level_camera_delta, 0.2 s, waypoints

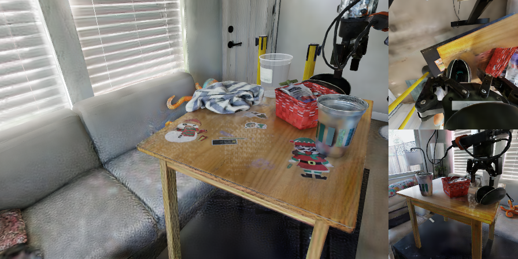R 462 236 751, 6 100 1, -83 6 -55, 88. Camera 334, -3 47 88, 100 6 0

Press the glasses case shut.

R504503495503501499500
